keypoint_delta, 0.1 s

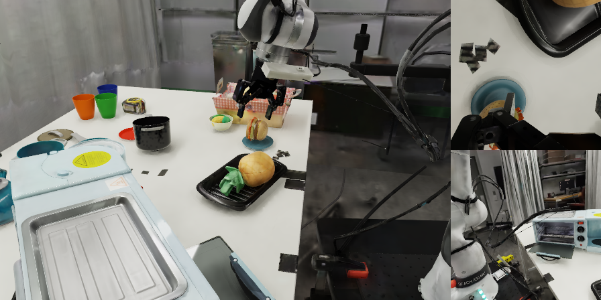R 80 396 986, -22 97 -2, -89 -21 -40, 88. Camera 520, 0 45 89, 100 0 0

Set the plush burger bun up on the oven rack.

R509503536484496521515504484
